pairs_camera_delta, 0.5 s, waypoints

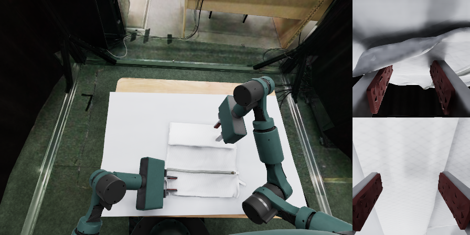R 167 61 674, -23 51 83, -1 85 -53, 49. L -10 246 622, 67 31 68, 1 -92 40, 33. Base. Head -9 66. Camera 684, 6 -41 -91

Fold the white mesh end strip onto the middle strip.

R: position x=+17 y=-24 z=+34 rotation rx=-9.5 ry=-0.1 rz=-0.6 grip=-1 | L: position x=+0 y=+0 z=+0 rotation rx=+0.0 ry=+0.0 rz=-0.1 grip=-1 | base forward=+0 left=+0 turn_left=+0.0 | head pan=+0.1 tilt=+0.0
